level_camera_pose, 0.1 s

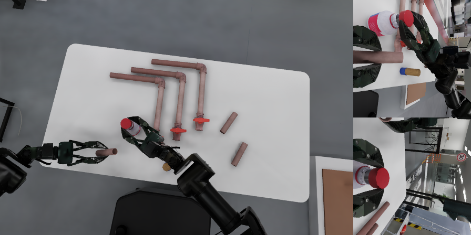R -200 835 152, -79 20 58, 56 -16 82, 42. L -278 851 39, 91 42 4, 4 0 -100, 25. Camera 964, 0 98 21, 100 0 0
R450709288421520558556484582042 L430713260591542504504500400025

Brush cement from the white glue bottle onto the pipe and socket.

R450712288421520557555484582000 L430713260591542504504500400000
